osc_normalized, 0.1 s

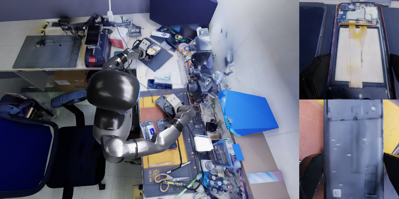R 252 102 43, -35 38 -86, 75 66 -1, 71. L 118 515 36, 51 60 -62, 77 -63 3, 76. Camera 135 -167 800, -1 40 -92, 100 2 0

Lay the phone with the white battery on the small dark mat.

[-0.003, -0.001, -0.016, 0.001, 0.003, -0.004, 0.27, 0.000, 0.000, -0.021, 0.000, 0.000, 0.000, 0.13]
